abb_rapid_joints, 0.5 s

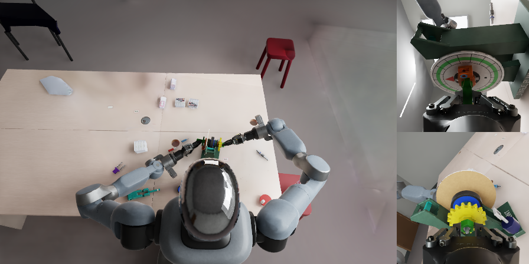R joints 2 47 -53 54 65 -28 -81, 493 -118 118, -20 92 -35, 68 -13 -73, 24. L joints 29 -42 42 -87 49 -8 -35, 508 14 115, 57 -82 7, 10 -1 -99, 18. Camera -116 27 1247, 52 0 -85, 2 -100 1
T_ROB_R: MoveAbsJ [2.1,47.0,-52.7,53.6,65.4,-27.8,-81.5], vmax, fine, tool0;
T_ROB_R: g_MoveTo 23.6;
T_ROB_L: MoveAbsJ [29.1,-41.8,42.4,-87.1,49.2,-7.6,-34.6], vmax, fine, tool0;
T_ROB_L: g_MoveTo 17.8;

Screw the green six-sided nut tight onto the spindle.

T_ROB_R: MoveAbsJ [2.1,47.1,-52.7,53.6,65.5,-27.9,-81.6], vmax, fine, tool0;
T_ROB_R: g_MoveTo 50.1;
T_ROB_L: MoveAbsJ [29.4,-41.7,41.8,-87.5,48.9,-7.4,-34.1], vmax, fine, tool0;
T_ROB_L: g_MoveTo 0.0;
